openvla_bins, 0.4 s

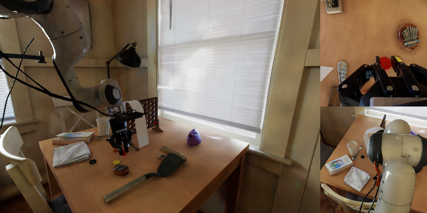R -173 215 756, 20 98 3, -58 14 -81, 31. Camera 429, 0 -97 -23

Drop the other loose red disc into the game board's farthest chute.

112 126 131 159 111 173 0
